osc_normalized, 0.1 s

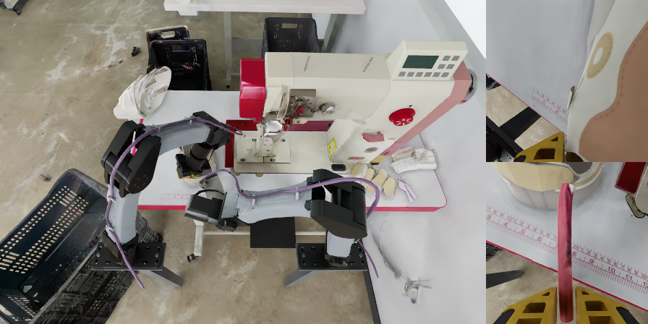R 155 47 69, 56 19 -80, 40 -91 7, 10. L 251 160 65, -14 45 -88, 35 -81 -47, 10. Camera -157 -19 862, 50 -2 -86, 0 -100 2

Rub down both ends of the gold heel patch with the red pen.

[0.000, 0.000, 0.000, 0.000, 0.000, 0.000, 1.00, 0.000, 0.000, 0.000, 0.000, 0.000, 0.000, 1.00]
